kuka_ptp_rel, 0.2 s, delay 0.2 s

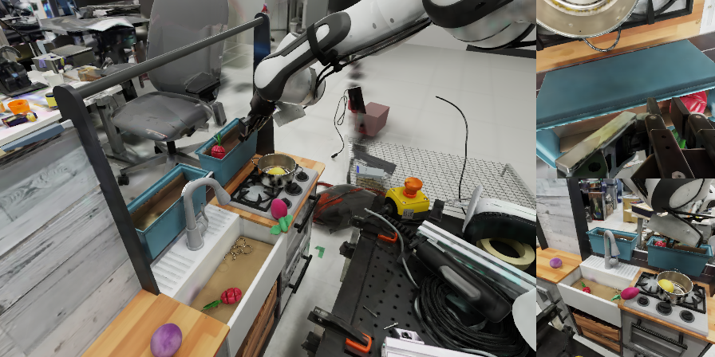R joints -40 62 23 -77 1 158 -27, 771 -280 197, 46 13 -88, 7 98 18, 19. Camera 282 445 695, 39 -70 -60, -87 -49 0

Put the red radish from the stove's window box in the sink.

PTP_REL {A1 0.65, A2 2.18, A3 1.11, A4 2.02, A5 -0.29, A6 0.21, A7 -1.92}
GRIP(18.0)
